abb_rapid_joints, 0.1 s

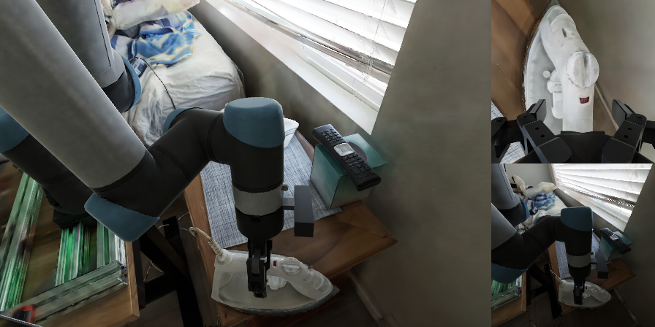R joints -236 -62 139 -176 -109 -27, 282 -321 103, -18 -31 -93, -48 -80 36, 79. Camera 248 -468 559, 18 65 -74, 91 -39 -13
MoveAbsJ [-236.0,-62.2,139.0,-176.0,-109.0,-26.6], vmax, fine, tool0;
g_MoveTo 79.2;

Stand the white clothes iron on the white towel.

MoveAbsJ [-244.3,-69.0,137.4,-160.8,-93.6,-32.5], vmax, fine, tool0;
g_MoveTo 73.9;
